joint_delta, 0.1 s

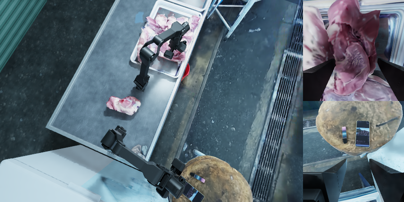R joints -11 94 90 -52 0 0, 412 -267 228, 55 -11 -83, -19 -98 0, 46. L joints 69 104 81 -69 0 73, 113 490 98, -1 -3 -100, -5 -100 3, 86. Camera 197 -86 1082, -8 18 -98, 92 39 0

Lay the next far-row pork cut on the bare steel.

R500500500500500500501 L500502490512500497499
